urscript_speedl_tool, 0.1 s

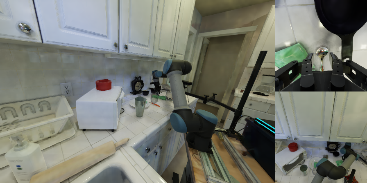R 302 394 1209, 23 95 -18, 74 -5 67, 36. Camera 429, 2 31 95, 100 -6 0

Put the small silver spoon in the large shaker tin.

speedl(in_tool([0.000, 0.000, 0.000, 0.00, 0.00, 0.00]), a=5)
rq_move(147)
